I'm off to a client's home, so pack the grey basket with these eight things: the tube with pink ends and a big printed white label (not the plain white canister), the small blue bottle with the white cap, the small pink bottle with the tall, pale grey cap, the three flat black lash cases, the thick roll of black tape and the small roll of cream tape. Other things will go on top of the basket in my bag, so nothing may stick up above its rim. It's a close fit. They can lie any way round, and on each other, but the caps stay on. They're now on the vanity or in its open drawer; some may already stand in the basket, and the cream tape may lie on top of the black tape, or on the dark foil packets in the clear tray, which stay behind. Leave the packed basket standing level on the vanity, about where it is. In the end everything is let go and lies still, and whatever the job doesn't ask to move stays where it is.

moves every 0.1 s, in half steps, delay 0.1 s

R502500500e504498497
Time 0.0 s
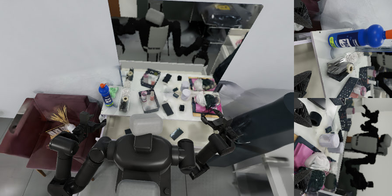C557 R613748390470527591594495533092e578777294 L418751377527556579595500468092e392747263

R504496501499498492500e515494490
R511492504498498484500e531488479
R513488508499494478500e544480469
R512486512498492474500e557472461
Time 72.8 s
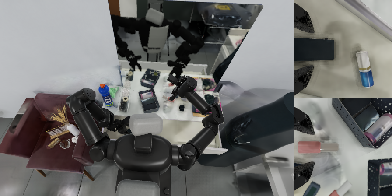C557 R553769432469594514541500591064e604717352 L471811372547587517533501406073e405675365

L502510500
L502510500
L502510498
L502508498
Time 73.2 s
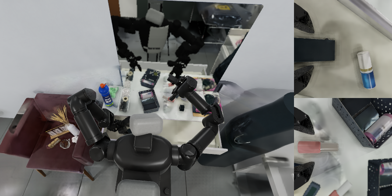C557 R553769432469594514541500591064e604717352 L471813372547587517533501406073e405677366

L502506498
L502508500
L502510500
L502506498
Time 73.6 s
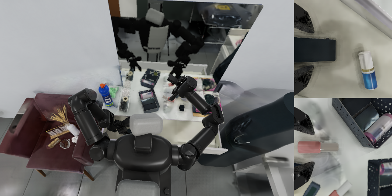C557 R553769432469594514541500591064e604717352 L471814372547587517533501406073e406679367

L502506498
L502506500
L502508500
L502506500
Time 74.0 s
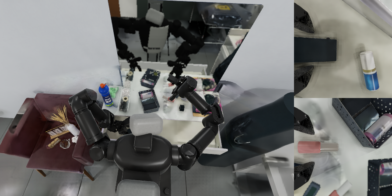C557 R553769432469594514541500591064e604717352 L471815372547587517533501406073e406680367

L502506498
L502506498
L502508498
L500500500
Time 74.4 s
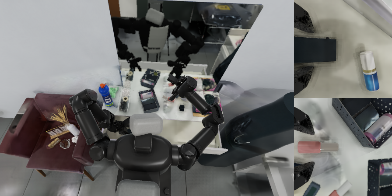C557 R553769432469594514541500591064e604717352 L472816373548586517533501406074e406681368

L500500500
hold
hold
L500496498
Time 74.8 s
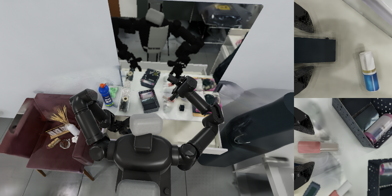C557 R553769432469594514541500591064e604717352 L471816373547587517533501406074e406681368

L500490498
L502492498
L502496498
hold
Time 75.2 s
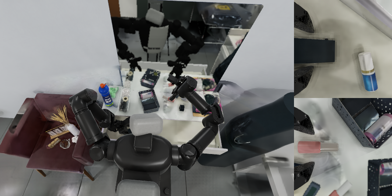C557 R553769432469594514541500591064e604717352 L471815373547587517533501406074e406680367

L501500496
L501500496
L501500496
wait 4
L500500500502500498471
L500500500502500498471
L498502498500500500478
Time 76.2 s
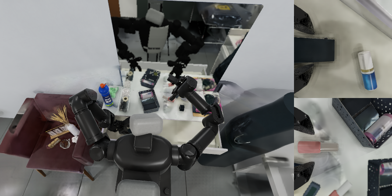C557 R553769432469594514541500591064e604717352 L472815373548586517533501406057e406679367

L498500500500500500488
L500500500500500500488
L500500500500500500488
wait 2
L500456500
L498412500
L503390508
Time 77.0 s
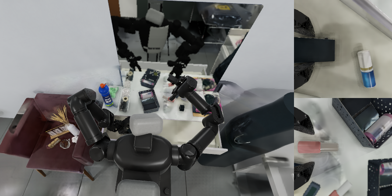C557 R553769432469594514541500591064e604717352 L471804372548586516533499406057e405669360

L501390508
L501390506
L499390506
L499390508
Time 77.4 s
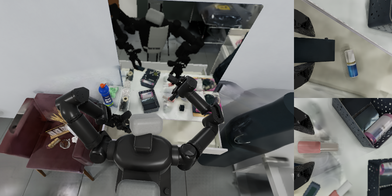C557 R553769432469594514541500591064e604717352 L471782371548587515533499406057e406650341

L502390512
L516396524
L528400536
L540406551506502501490
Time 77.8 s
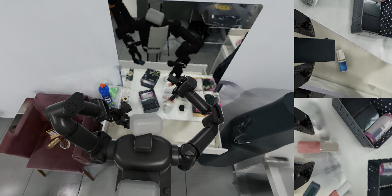C557 R553769432469594514541500591064e604717352 L474765374548587515534498406057e410640325

L548412560506502501490
L532448538506502501490e519490489
L513482516e496500499
L504498501
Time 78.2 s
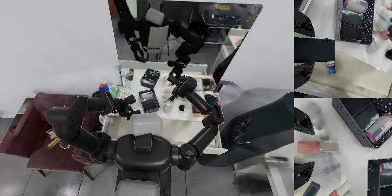C557 R553769432469594514541500591064e604717352 L480754381547586517533501406057e416636319

hold
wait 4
L501500508498502500490e503500508
L508500523496504503490e506504527
L517504542497506507490e512510553
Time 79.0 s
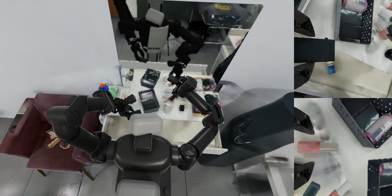C557 R553769432469594514541500591064e604717352 L481754384546587515532500405057e417637325

L531506558495508505490e520518576
L549508567490510503490e524528593
L562512574488510502490e526542605
L578512573486508498490e527554609
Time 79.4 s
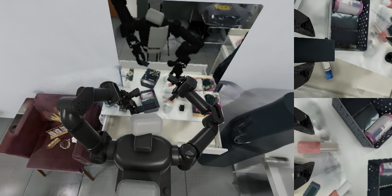C557 R553769432469594514541500591064e604717352 L489756396545589507527495404057e420642339

L585512568485504492490e526564603
L586510560484502488490e524568593
L576510549482500489490e522568580
L567508538484498488490e520564564
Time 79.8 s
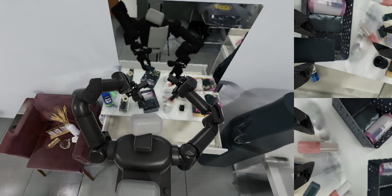C557 R553769432469594514541500591064e604717352 L504758408550587496525481405057e425654357

L551508529488496490490e513550547
L531506516493498493490e508532527
L513502506e506514511
hold
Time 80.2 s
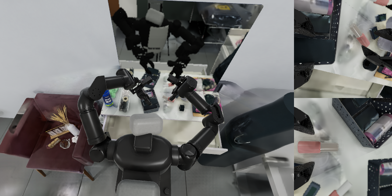C557 R553769432469594514541500591064e604717352 L511759412555583492526474407057e427662365

hold
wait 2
L500532500e502516512
L500590500e501548532
L497610492498502502490e499558536
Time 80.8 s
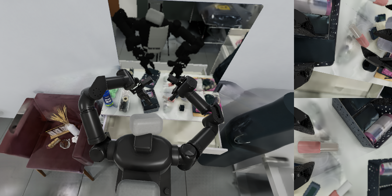C557 R553769432469594514541500591064e604717352 L512766414555583493525476406057e427665367

L494566485494502503490e499536520
L501514494
L502496502
hold
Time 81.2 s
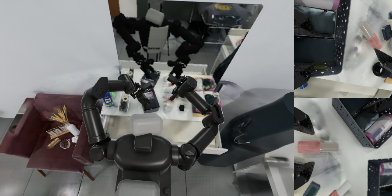C557 R553769432469594514541500591064e604717352 L511774411554584491525474407057e427670370

hold
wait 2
L500500500500500500514
L500500500500500500507
L500500500500500500505
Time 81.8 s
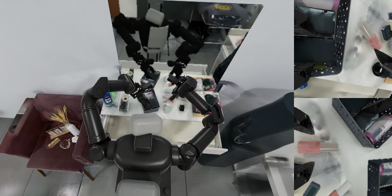C557 R553769432469594514541500591064e604717352 L511774412554584491525474407064e427670370

hold
hold
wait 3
L490472502
L480442503
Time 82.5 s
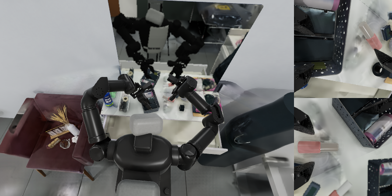C557 R553769432469594514541500591064e604717352 L510771412554584490525474407064e426668369

L487424506
L498422502
L504452501
L503484504
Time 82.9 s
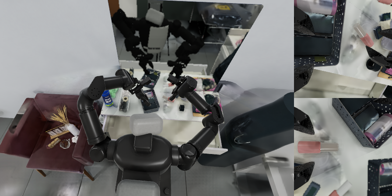C557 R553769432469594514541500591064e604717352 L509759412554584491525475406064e425663365

hold
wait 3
L488502504502494502500e495494495
L456504519507482507500e485480480
L415500539512466512500e474462461
